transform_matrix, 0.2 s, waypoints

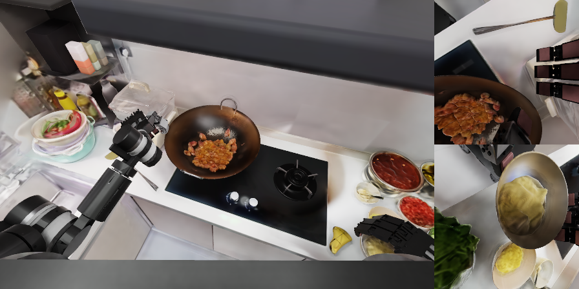R 251 -581 123, 2 89 -45, 94 -16 -29, 82, tips -55 76 163, 18 181 202, 10 204 177, 0 219 145. L 733 261 233, 83 -50 -24, -22 -69 69, 62, tips -23 -98 158, -19 -162 173, -27 -182 148, -26 -201 120. Base. Camera 112 -1 937, 62 0 -79, 0 -100 0
right matrix: 0.328 0.945 0.017 0.251 0.418 -0.161 0.894 -0.581 0.847 -0.286 -0.448 0.123; gripper: 0.082; thumb: -0.055 0.076 0.163; index: 0.018 0.181 0.202; middle: 0.010 0.204 0.177; ring: 0.000 0.219 0.145
left matrix: 0.509 -0.219 0.833 0.733 0.522 -0.691 -0.500 0.261 0.685 0.689 -0.237 0.233; gripper: 0.062; thumb: -0.023 -0.098 0.158; index: -0.019 -0.162 0.173; middle: -0.027 -0.182 0.148; ring: -0.026 -0.201 0.120
base: 0.000 0.000 0.000

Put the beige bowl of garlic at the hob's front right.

right matrix: 0.328 0.945 0.016 0.251 0.419 -0.161 0.894 -0.581 0.847 -0.286 -0.449 0.125; gripper: 0.081; index: 0.019 0.180 0.202; middle: 0.011 0.203 0.176; ring: 0.001 0.219 0.145
left matrix: 0.510 -0.220 0.832 0.733 0.520 -0.691 -0.501 0.262 0.685 0.688 -0.238 0.233; gripper: 0.061; ring: -0.026 -0.200 0.120
